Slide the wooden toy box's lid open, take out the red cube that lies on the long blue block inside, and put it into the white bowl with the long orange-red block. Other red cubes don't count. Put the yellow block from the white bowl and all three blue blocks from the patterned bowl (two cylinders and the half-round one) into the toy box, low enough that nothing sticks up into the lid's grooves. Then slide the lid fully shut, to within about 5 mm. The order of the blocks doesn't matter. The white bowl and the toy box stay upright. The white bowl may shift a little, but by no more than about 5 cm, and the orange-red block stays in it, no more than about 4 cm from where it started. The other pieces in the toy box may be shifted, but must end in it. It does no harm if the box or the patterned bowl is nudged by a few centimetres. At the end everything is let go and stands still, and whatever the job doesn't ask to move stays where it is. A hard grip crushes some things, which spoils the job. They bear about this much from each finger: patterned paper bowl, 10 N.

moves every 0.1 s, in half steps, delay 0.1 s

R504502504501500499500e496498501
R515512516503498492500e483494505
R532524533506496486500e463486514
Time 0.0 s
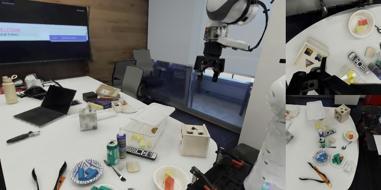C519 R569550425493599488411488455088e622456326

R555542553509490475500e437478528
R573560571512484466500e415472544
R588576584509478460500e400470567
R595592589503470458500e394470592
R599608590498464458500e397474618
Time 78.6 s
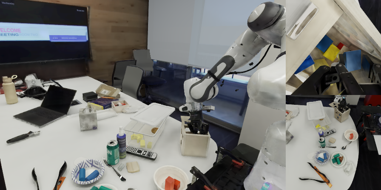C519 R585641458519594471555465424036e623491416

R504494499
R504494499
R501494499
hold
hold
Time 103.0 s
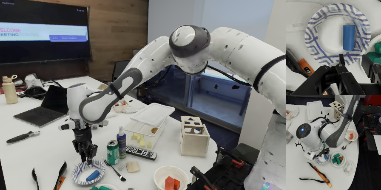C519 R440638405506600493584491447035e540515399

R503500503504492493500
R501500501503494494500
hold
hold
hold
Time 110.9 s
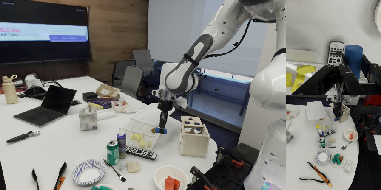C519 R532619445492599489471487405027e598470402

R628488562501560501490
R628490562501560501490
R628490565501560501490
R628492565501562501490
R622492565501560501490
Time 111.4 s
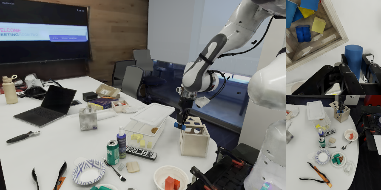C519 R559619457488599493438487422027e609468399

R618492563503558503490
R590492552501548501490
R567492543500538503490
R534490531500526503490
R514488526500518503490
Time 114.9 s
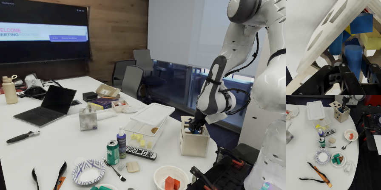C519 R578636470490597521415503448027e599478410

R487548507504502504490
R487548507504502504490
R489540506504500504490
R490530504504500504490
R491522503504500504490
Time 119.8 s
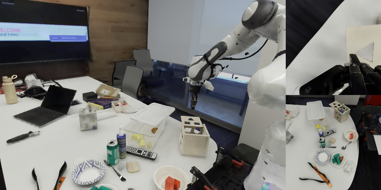C519 R585619514503600501483502401000e617490416

R494560537497490506500
R498538527497494506500
R500518525499496504500
R498508524
R497506520
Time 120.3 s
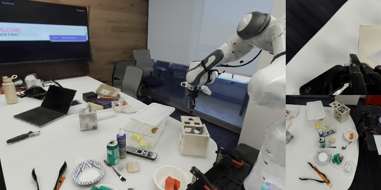C519 R585626516502600501485501401000e617498421

R497508517
R496510513
R496510507
R496506504
R494502500
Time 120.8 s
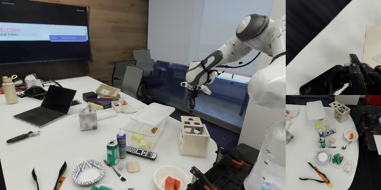C519 R585627519501600500487501401000e617500422

R496496499
R494494497
R494494497
R497494497
R501496496
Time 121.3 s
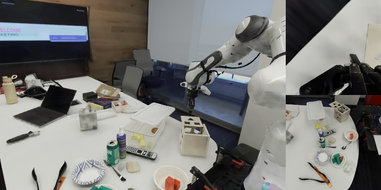C519 R584627519500600500487500401000e617500422

R503498497
R504498496
R504498496
R504498496
R501506496
R501514496
R500520494
R500528494
R500534494
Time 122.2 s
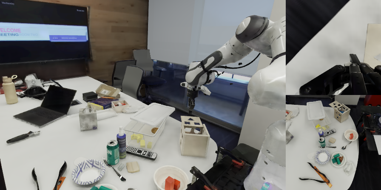C519 R584628519500600499487499401000e617501422

R500536497
R503530500
R503522506
R504516510
R503512511
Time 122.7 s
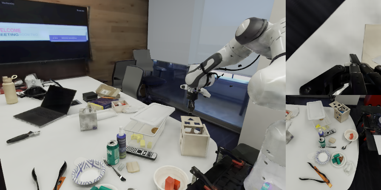C519 R584631517499600498487497401000e617502423

R501512496
R499510479
R498510460
R498506446
R499498431
R499494417504502496500
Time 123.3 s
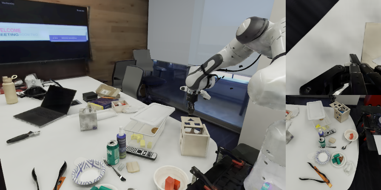C519 R582633512498600498488498401000e618500422

R498492407504502496500
R498492401504502496500
R497492400504504496500
R498492401504504496500
R501490418504504496500
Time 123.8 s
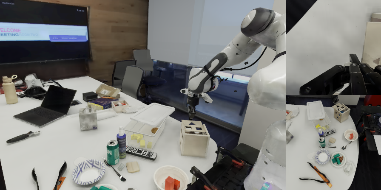C519 R580634498499600498489498401000e619493418

R504490432504502496500
R503490446504502496500
R506490455506504497500
R505492459506504497500
R506492460506504497500
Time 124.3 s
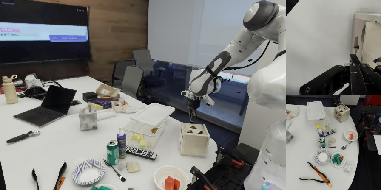C519 R579634490499600498489498401000e619488415

R506492469504504499500
R506492477
R506492486504502499500
R506494489506502497500
R504494490504502499500
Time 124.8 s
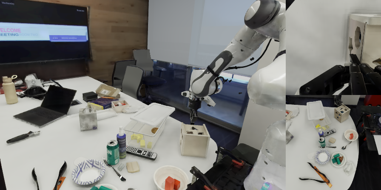C519 R580633487499600498489498401000e619486414

R504494490
R503496492
R501496496
hold
hold
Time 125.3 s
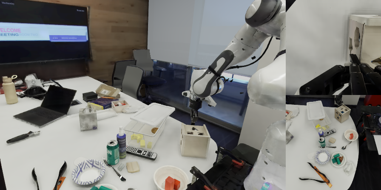C519 R580632485500600499488499401000e619485413

R500504503
R500504503
R500504503
R500504503
R499504504
R497504503
R497504503
R500498514
R500492525
R500474525500500500517
R500456520500500500517
R497438506497500500534
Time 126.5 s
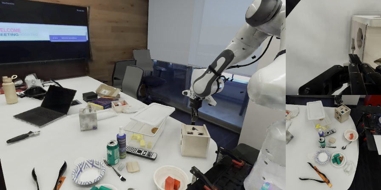C519 R581631487500600501487501401008e619484412

R497422494497500500524
R500410483496498499540
R502406473496498499534
R503406466493496499540
R503408463493496499534
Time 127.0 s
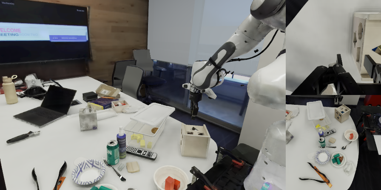C519 R580618489499600503486503401052e619478407

R502418465493496499535
R503430466493496499525
R502452470494496500516
R503470475494498500506
R502482479494498500500
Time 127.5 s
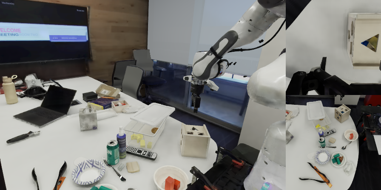C519 R580608486500600503486503401088e618471400

R499488482494498500500
R499488484494498500500
R497488486494498500500
R500488489
R501490493
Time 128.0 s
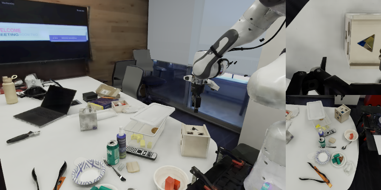C519 R580608485500600501486501401088e618470399

R501494496
hold
hold
hold
hold
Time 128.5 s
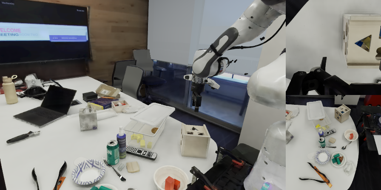C519 R580606484501600500487500401088e617469398

hold
hold
hold
hold
hold
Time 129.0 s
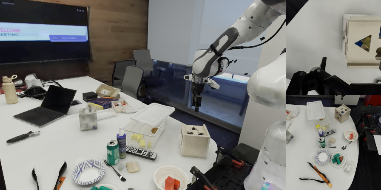C519 R580606484501600500487500401088e617469398

hold
hold
hold
hold
hold
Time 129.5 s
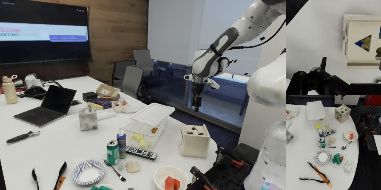C519 R580606484501600500487500401088e617469398

done
